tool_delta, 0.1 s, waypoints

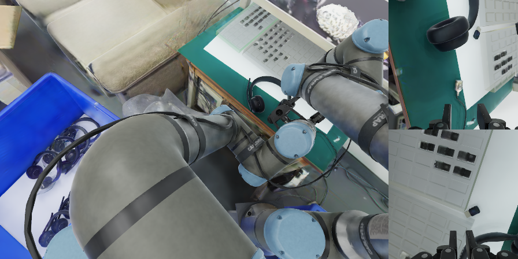R 451 646 438, 13 96 25, -38 28 -88, 13. L 397 654 262, 54 73 42, 58 -69 44, 32. Camera 762, 4 94 35, 100 -4 0

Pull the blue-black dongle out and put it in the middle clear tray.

R508512517485505576505 L500499472497504494499
